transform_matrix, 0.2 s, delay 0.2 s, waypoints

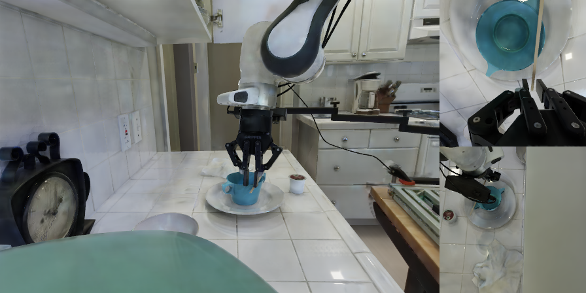R 486 29 94, 5 18 -98, -99 16 -2, 20. Camera 436 578 322, 21 -94 -25, -98 -21 -3
matrix: -0.154 -0.987 0.050 0.486 -0.970 0.161 0.182 0.029 -0.188 -0.020 -0.982 0.094; gripper: 0.020

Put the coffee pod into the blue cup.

matrix: -0.246 -0.969 0.030 0.450 -0.958 0.248 0.147 -0.022 -0.150 0.008 -0.989 0.108; gripper: 0.060
